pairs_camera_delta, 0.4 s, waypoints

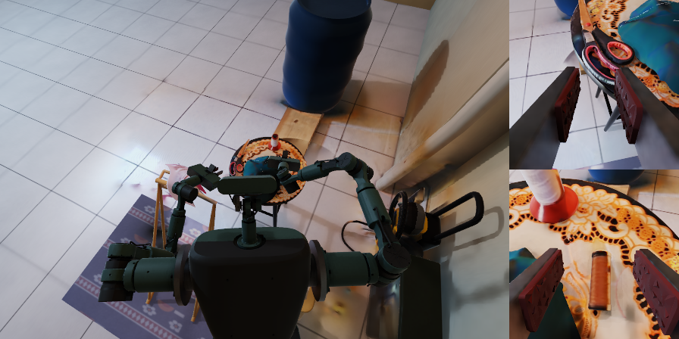R 157 -59 1364, 13 -27 95, 98 14 -10, 43. L -181 7 1304, 49 -25 83, 79 52 -31, 21. Camera 1241, -2 -49 -87

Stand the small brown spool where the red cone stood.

R: position x=+2 y=+16 z=+16 rotation rx=-0.6 ry=+1.1 rz=+2.1 | L: position x=+0 y=+0 z=+0 rotation rx=+0.0 ry=+0.0 rz=+0.1 grip=-1
